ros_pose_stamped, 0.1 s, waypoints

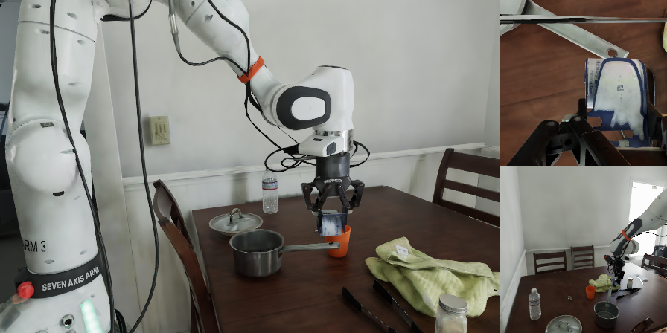R 497 -244 185, 2 1 -100, 72 -69 1, 56. Camera -135 -625 483, 68 70 -22, 71 -71 -4
pose: {position: {x: 0.4973, y: -0.2444, z: 0.1848}, orientation: {x: -0.920, y: -0.391, z: -0.012, w: 0.002}}
gripper: {position: 0.0556}

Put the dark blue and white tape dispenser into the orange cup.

pose: {position: {x: 0.5766, y: -0.2112, z: 0.1845}, orientation: {x: -0.918, y: -0.384, z: 0.095, w: -0.035}}
gripper: {position: 0.0159}
